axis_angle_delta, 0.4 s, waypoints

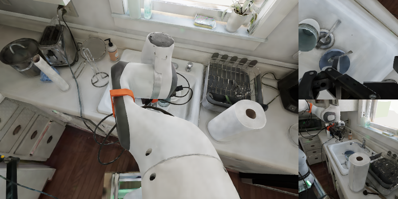R 427 46 221, 6 16 -99, -32 94 13, 84. Camera 103 36 809, 45 -3 -89, -4 -100 1

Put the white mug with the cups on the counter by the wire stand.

position: 4.5 -6.3 -3.9; rotation: -0.47 0.79 0.40 3.4; gripper: 7.0
